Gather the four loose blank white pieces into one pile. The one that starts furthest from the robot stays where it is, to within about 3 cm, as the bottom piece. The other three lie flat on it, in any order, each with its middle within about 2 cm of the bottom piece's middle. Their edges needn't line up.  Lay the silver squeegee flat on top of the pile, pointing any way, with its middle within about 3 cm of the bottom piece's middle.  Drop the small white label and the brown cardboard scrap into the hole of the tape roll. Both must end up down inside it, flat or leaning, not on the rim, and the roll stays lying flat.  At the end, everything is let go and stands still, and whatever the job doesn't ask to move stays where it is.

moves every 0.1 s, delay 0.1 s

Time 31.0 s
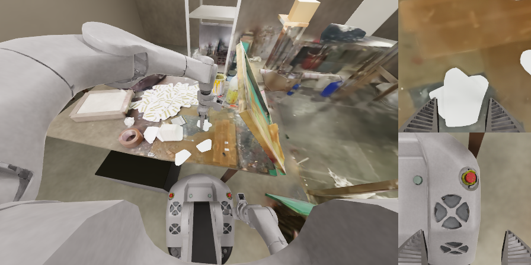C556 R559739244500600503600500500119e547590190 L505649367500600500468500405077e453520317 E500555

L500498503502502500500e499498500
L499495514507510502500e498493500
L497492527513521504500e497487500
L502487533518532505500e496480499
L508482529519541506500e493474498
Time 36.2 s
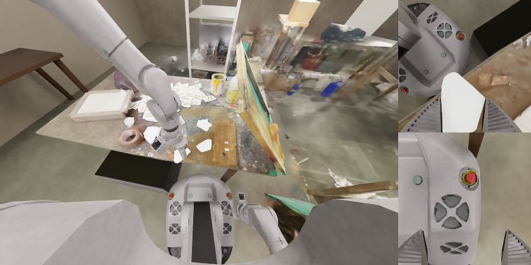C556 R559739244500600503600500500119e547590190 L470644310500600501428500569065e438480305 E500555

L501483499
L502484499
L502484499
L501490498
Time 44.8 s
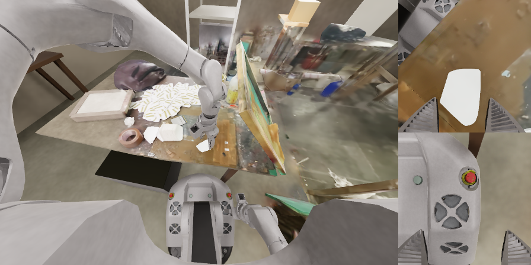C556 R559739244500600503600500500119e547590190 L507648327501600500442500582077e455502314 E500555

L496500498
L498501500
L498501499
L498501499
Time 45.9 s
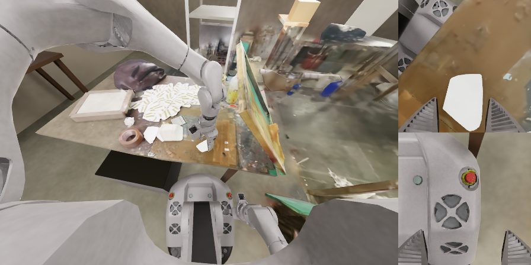C556 R559739244500600503600500500119e547590190 L506649326500600500445500584077e455502314 E500555

L500507500
L500506501
L501507501
L501505501
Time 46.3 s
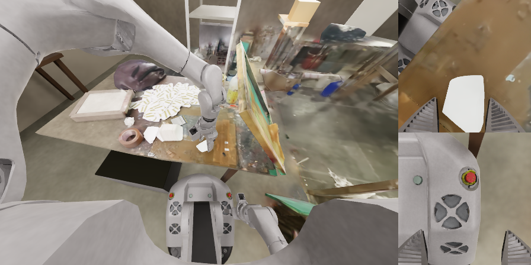C556 R559739244500600503600500500119e547590190 L506651325500600500445500584077e455504314 E500555

L501504501
L500504501
L500503501
L501502501
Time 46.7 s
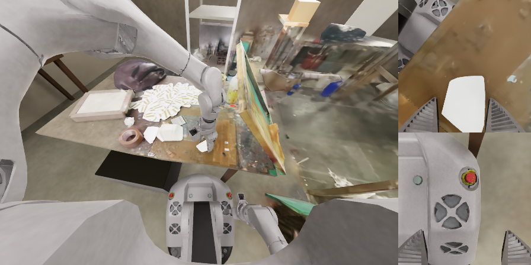C556 R559739244500600503600500500119e547590190 L506653325500600500446500584077e455505314 E500555

L501502501
L501502501
L501502501501499499495
L501501501500500499495
L499500501500500500492
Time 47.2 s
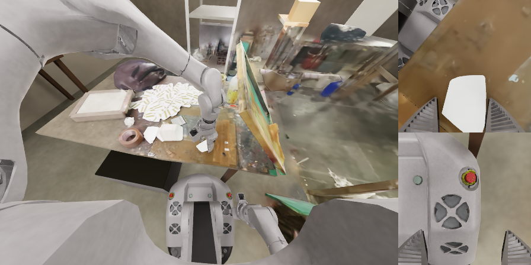C556 R559739244500600503600500500119e547590190 L506653326500600500445500584074e455505314 E500555

L499500500500500500492
L500500499500500500492
L500500499500499500492
L500500499500499500492
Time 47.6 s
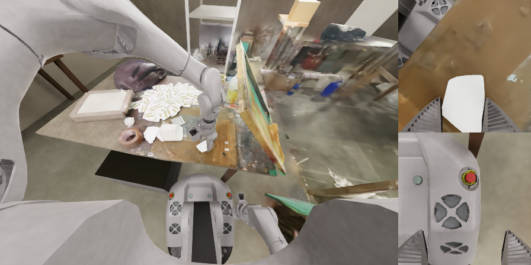C556 R559739244500600503600500500119e547590190 L506653326500600500445500584064e455505314 E500555

L500500499500500500492
L500500499500500500495
L500500499500500500495
L500497500500500500506
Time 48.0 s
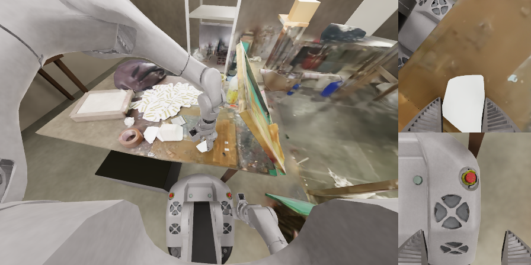C556 R559739244500600503600500500119e547590190 L506653326500600500445500584064e455505314 E500555

L500493500
L500489500
L500486500
L500490501
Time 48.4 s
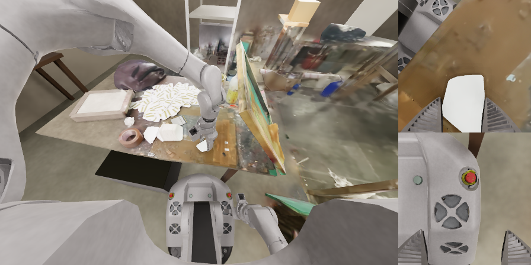C556 R559739244500600503600500500119e547590190 L506651326500600500445500583064e455503314 E500555

L500495501
hold
hold
hold
hold
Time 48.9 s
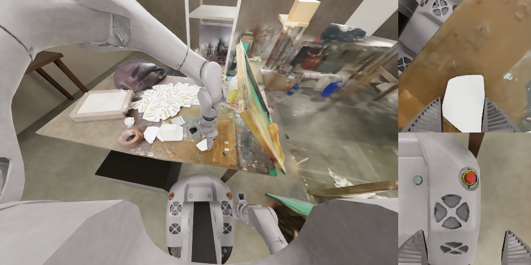C556 R559739244500600503600500500119e547590190 L506649326500600500445500584064e454502314 E500555

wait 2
L503500504500497500500e500502501
L510500517502491498500e501506501
L517501534503482497500e502511503
L521500549504473496500e503516504
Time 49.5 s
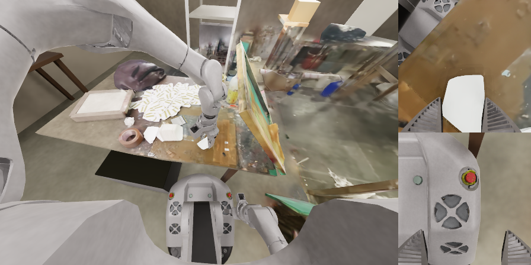C556 R559739244500600503600500500119e547590190 L508648330501600502438500578064e454503314 E500555

L518500558504466496500e503521504
L510500561503462497500e503523504
L499501558501460499500e504525504
L489503550499461500500e504525503
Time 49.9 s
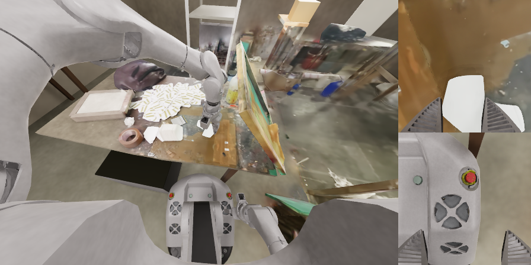C556 R559739244500600503600500500119e547590190 L514647352503600507409500541064e455510315 E500555

L483505538496463500500e504523502
L482505527495468500500e504520501
L484505517495475501500e503516501
L490504509497485501500e502511500
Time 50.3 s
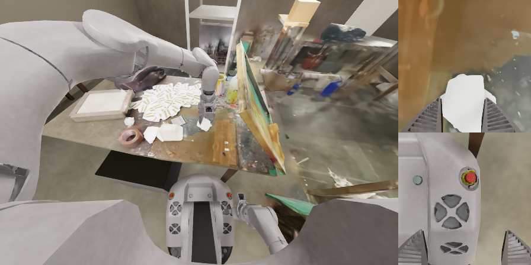C556 R559739244500600503600500500119e547590190 L508647366501600502400501494064e456518316 E500555

L496504503499494500500e501505500
L500502501
L499502501
L499501502
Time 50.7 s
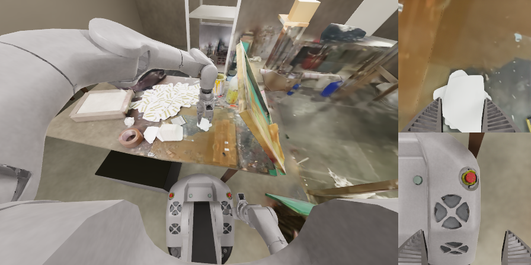C556 R559739244500600503600500500119e547590190 L506648367500600500401500485064e457520316 E500555

L499501502
L499501502
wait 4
L500503500
L500505500
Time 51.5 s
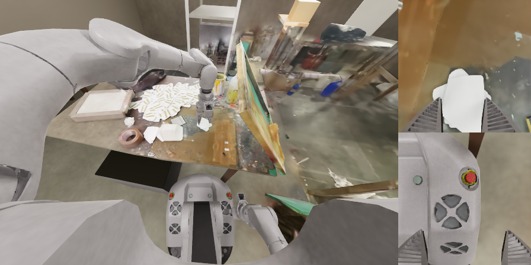C556 R559739244500600503600500500119e547590190 L506648367500600500401500485064e457520316 E500555

L500506499
L499506499
L499505499
L499504500e507499499
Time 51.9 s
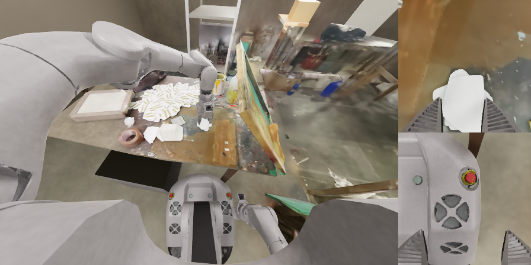C556 R559739244500600503600500500119e547590190 L506649367501600500401501484064e457521316 E500555

L499503500500500501514e507498499
L501498501500501500514
L500499499500501500510
hold
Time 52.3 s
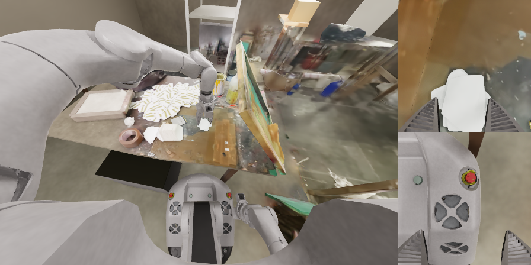C556 R559739244500600503600500500119e547590190 L506650367500600500401500484075e459521316 E500555

hold
hold
hold
L499494501500500500535
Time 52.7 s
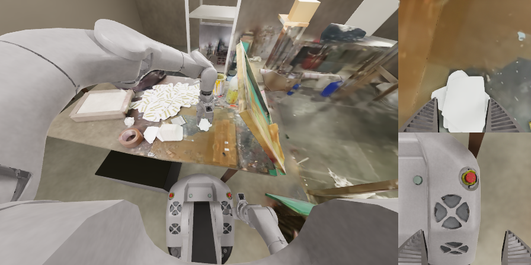C556 R559739244500600503600500500119e547590190 L506650367500600500401500485076e459520316 E500555

L500488501500500500535
L501490500500500500521
L502496499
L501499498
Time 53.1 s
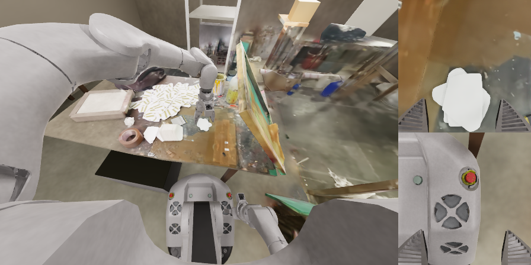C556 R559739244500600503600500500119e547590190 L505648367500600501401500485110e458518316 E500555

L501499498
L501499499
hold
hold
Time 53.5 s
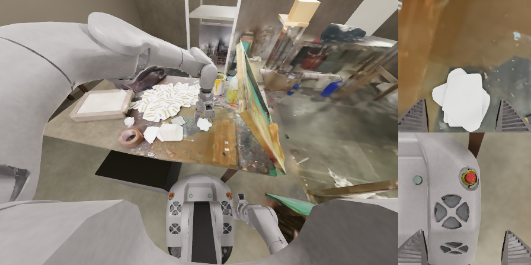C556 R559739244500600503600500500119e547590190 L506647367500600501401500485110e457518316 E500555

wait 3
L490501503500498500500e494500501
L464502511500492500500e476498504
L431504520500485501500e454496505
L408504521500480501500e439495502
L402504516500479501500e434493497
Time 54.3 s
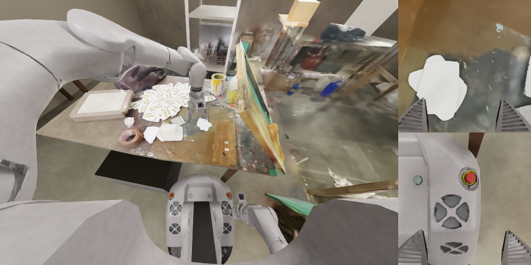C556 R559739244500600503600500500119e547590190 L489648371500600500404500472110e447517317 E500555

L415503509501481500500e442494493
L443502504501488500500e460495493
L473500502501495500500e482498496
L491501501
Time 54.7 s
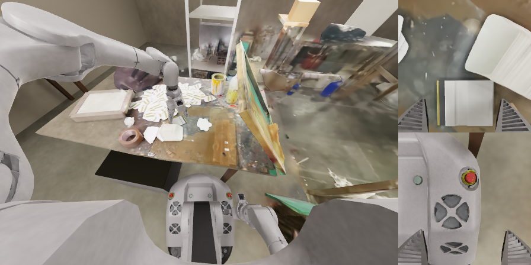C556 R559739244500600503600500500119e547590190 L462649374500600500412500453110e428515315 E500555

L497501501
L497501502
L497501502
L497501502
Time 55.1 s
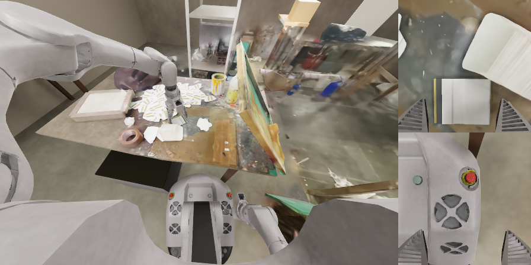C556 R559739244500600503600500500119e547590190 L462649374500600500412500452110e427515315 E500555

L498501501
hold
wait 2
L500506500
L501511500
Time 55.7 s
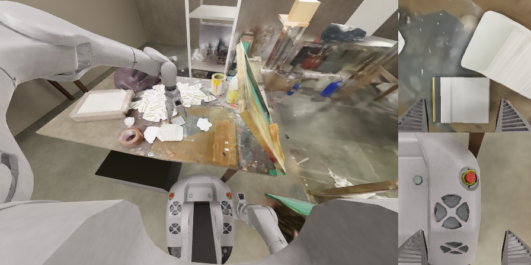C556 R559739244500600503600500500119e547590190 L461649374500600501412500452110e427515315 E500555

L501511498
L501508498
L500506499
L500506499
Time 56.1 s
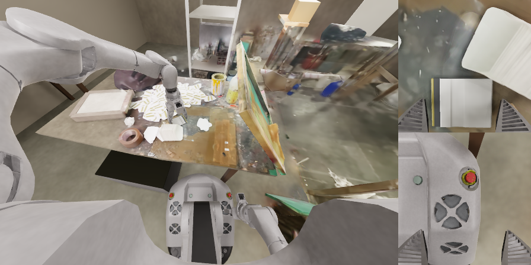C556 R559739244500600503600500500119e547590190 L461652374500600501412500452110e428517315 E500555

L500504499499500500495
L500503499499500500495
L501501497499500500492
L502501497499500500492
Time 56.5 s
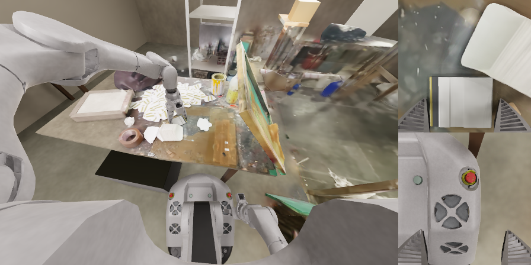C556 R559739244500600503600500500119e547590190 L461653375500600501412500452104e428518316 E500555

L502500497500500500492
L502500498500500499492
L500500500500500499492
L499500500500500500492
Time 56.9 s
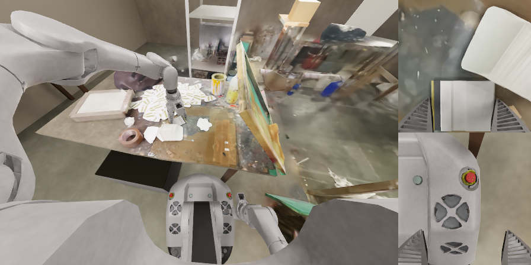C556 R559739244500600503600500500119e547590190 L461653374500600500412500452094e428518316 E500555

L501501499500500500495
L501501499500500500495
L499498502500500500506
L499496504
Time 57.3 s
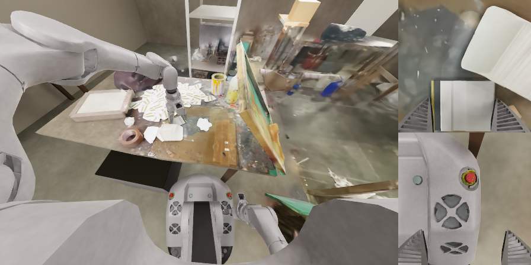C556 R559739244500600503600500500119e547590190 L461653374500600500412500452094e428518316 E500555

L501490504
L504486503
L504483503
L504483502
